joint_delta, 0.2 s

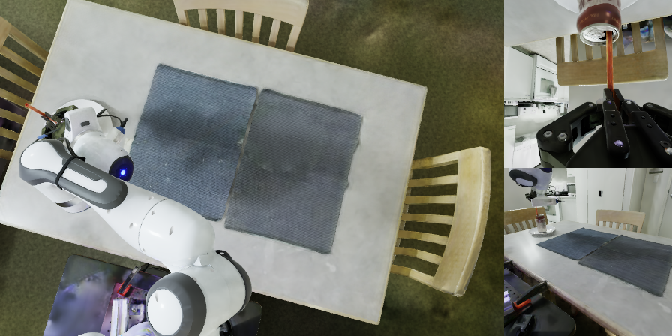R joints -45 61 80 -134 34 191 -103, 534 381 216, 29 82 -50, -94 34 1, 7. Camera 391 -190 1253, 14 3 -99, 26 -97 1

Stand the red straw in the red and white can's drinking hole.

R505519493501490515489493
